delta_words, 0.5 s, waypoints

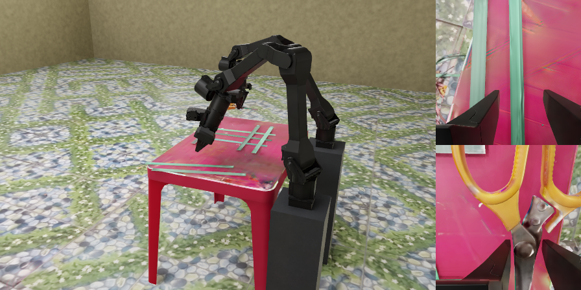R 97 442 1564, 0 100 0, 35 -1 94, 21. L -63 447 1096, -43 90 4, 11 0 99, 36. Camera 518, 0 37 93, 100 0 0

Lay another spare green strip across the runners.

R right 0 tipaway 0 close 21 L down 59 tipaway 0 close 1
